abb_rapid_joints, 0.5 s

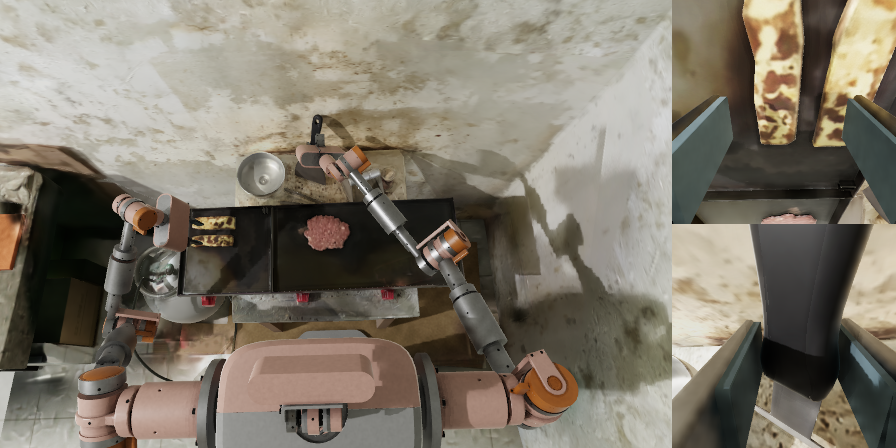R joints 161 -105 -137 -30 24 49 42, 746 28 154, 70 25 -67, 8 -96 -27, 31. L joints -111 -69 105 -113 -45 114 -123, 459 381 152, 6 -28 -96, 100 0 7, 52. Camera 53 -39 1324, 34 0 -94, -3 -100 -1
T_ROB_R: MoveAbsJ [160.7,-105.2,-137.0,-30.3,23.7,49.4,42.3], vmax, fine, tool0;
T_ROB_R: g_MoveTo 30.6;
T_ROB_L: MoveAbsJ [-110.8,-69.3,105.0,-112.7,-44.6,113.7,-122.9], vmax, fine, tool0;
T_ROB_L: g_MoveTo 52.1;

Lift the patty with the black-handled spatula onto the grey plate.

T_ROB_R: MoveAbsJ [148.4,-95.6,-131.1,-70.4,4.8,68.0,65.7], vmax, fine, tool0;
T_ROB_R: g_MoveTo 14.3;
T_ROB_L: MoveAbsJ [-111.1,-71.7,143.3,-117.8,-3.5,120.4,-131.8], vmax, fine, tool0;
T_ROB_L: g_MoveTo 52.7;
